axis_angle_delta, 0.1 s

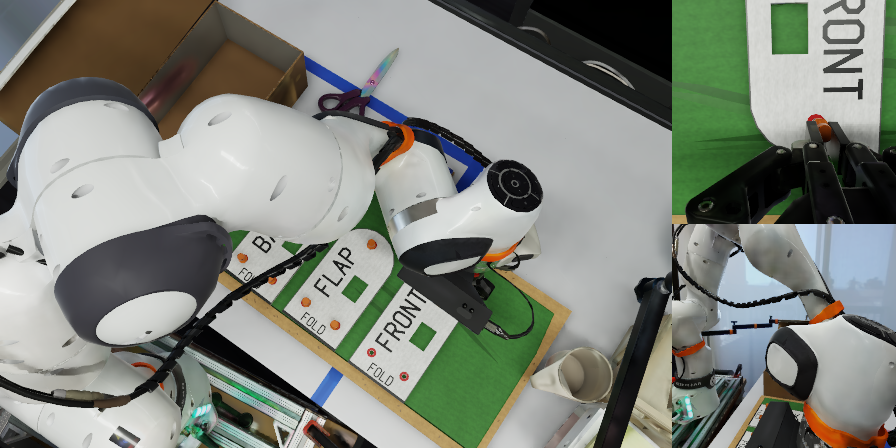R 358 -328 59, -20 5 -98, 19 98 1, 12. Camera 142 -297 1051, 22 17 -96, 45 -89 -5

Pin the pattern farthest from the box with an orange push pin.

position: 0.0 -0.2 -1.2; rotation: -0.95 0.27 -0.13 0.3; gripper: 0.0
